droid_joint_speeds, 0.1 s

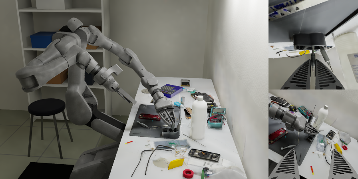R joints -139 -61 64 -166 115 -63 -56, 361 -272 205, 74 0 -67, 31 -89 33, 119. L joints 28 22 89 -76 131 1 9, 581 -264 78, 35 -88 -33, 94 31 16, 13. Camera 524 -1771 824, -9 93 -34, 100 10 0

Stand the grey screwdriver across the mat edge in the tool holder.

[0.00, 0.00, 0.00, 0.00, 0.00, 0.00, 0.00, 0.01, 0.02, -0.02, 0.01, 0.03, 0.02, 0.03, 0.00, 0.93]
